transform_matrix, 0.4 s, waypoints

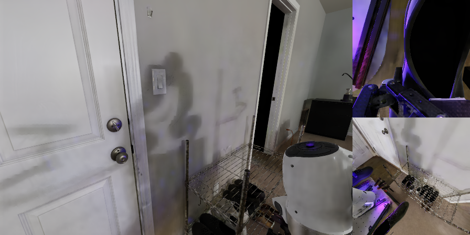R 44 299 74, -22 -2 -98, -15 99 1, 83. Camera 70 629 533, 79 -55 -27, -58 -82 -3
matrix: -0.965 -0.147 -0.217 0.044 -0.145 0.989 -0.024 0.299 0.218 0.008 -0.976 0.074; gripper: 0.083

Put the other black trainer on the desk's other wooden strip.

matrix: -0.969 -0.142 -0.203 0.048 -0.139 0.990 -0.030 0.296 0.205 -0.001 -0.979 0.073; gripper: 0.044
